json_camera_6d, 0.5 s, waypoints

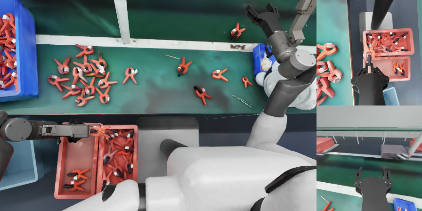R 367 -356 583, -18 -91 37, 98 -14 12, 72. L -301 105 666, 35 16 93, -4 99 -15, 10. Camera 718, 10 -13 -99
{"right": {"position": [0.367, -0.356, 0.583], "rotation": [0.058, -0.384, -0.922, 0.982, -0.142, 0.121], "gripper": 0.072}, "left": {"position": [-0.301, 0.105, 0.666], "rotation": [0.938, -0.018, -0.347, -0.037, 0.988, -0.152], "gripper": 0.010}}

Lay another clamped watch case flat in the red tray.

{"right": {"position": [0.367, -0.356, 0.583], "rotation": [0.058, -0.384, -0.922, 0.982, -0.142, 0.121], "gripper": 0.072}, "left": {"position": [-0.429, 0.249, 0.737], "rotation": [0.960, -0.012, -0.278, -0.030, 0.989, -0.148], "gripper": 0.000}}
